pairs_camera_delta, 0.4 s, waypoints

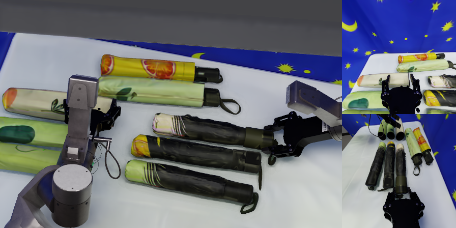R 204 52 995, -71 22 67, 17 -86 47, 42. L -154 -24 963, 4 -58 81, 99 14 5, 70. Camera 969, 0 -39 -92

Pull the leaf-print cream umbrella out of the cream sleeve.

R: position x=-2 y=-2 z=-5 rotation rx=+0.0 ry=-0.1 rz=-0.2 grip=+15 | L: position x=+27 y=-7 z=+3 rotation rx=-0.6 ry=-0.2 rz=-0.6
